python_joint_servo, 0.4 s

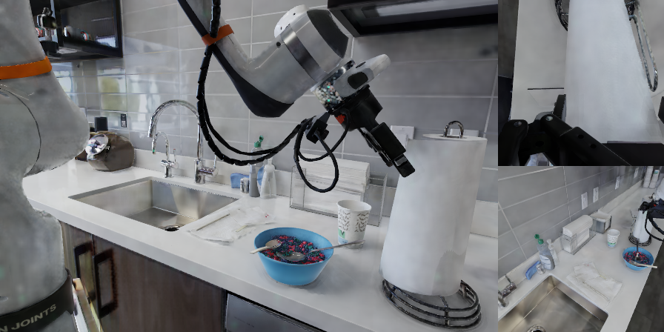R joints -42 -5 23 -135 -55 159 78, 570 -214 259, 41 -49 -76, 76 65 -1, 88. Camera 20 -437 370, 62 76 -21, 78 -63 3
arm.servo_j([-0.740, -0.084, 0.406, -2.358, -0.968, 2.767, 1.368])
arm.gripper.move(0.088)

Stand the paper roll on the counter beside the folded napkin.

arm.servo_j([-0.754, 0.050, 0.385, -2.223, -0.983, 2.760, 1.317])
